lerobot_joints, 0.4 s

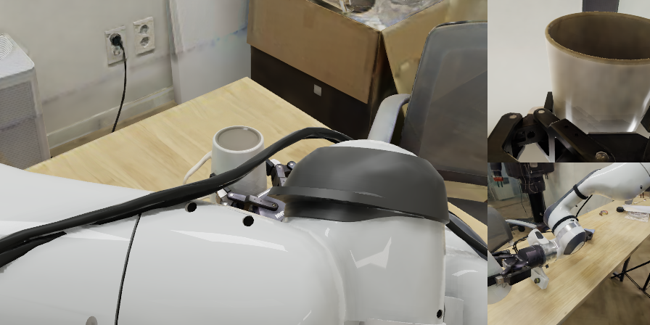R joints -47 94 46 -93 38 109 -147, 517 253 182, -7 96 28, -100 -8 3, 76. Camera -7 -395 815, 51 61 -60, 77 -64 0
{"j1.pos": -47.2, "j2.pos": 93.6, "j3.pos": 46.0, "j4.pos": -93.2, "j5.pos": 37.5, "j6.pos": 108.6, "j7.pos": -146.7, "grip.pos": 90}

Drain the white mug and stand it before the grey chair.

{"j1.pos": -45.7, "j2.pos": 90.7, "j3.pos": 44.5, "j4.pos": -94.5, "j5.pos": 39.8, "j6.pos": 107.1, "j7.pos": -149.1, "grip.pos": 43}
